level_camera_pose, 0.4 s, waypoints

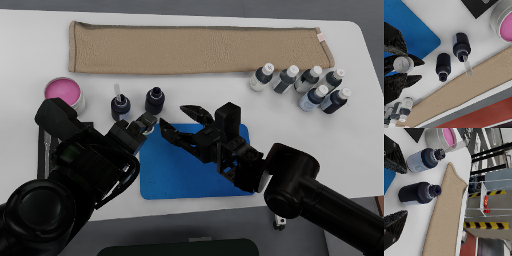R 92 778 356, -59 45 66, 78 13 61, 61. L 28 674 269, 33 75 57, 46 -66 60, 27. Camera 855, 17 91 38, 98 -18 0
R523694339441545566578513561061 L507668317533575557546434560027

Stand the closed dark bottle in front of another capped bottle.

R522696342443545569577500564062 L508666319525587543521452585017
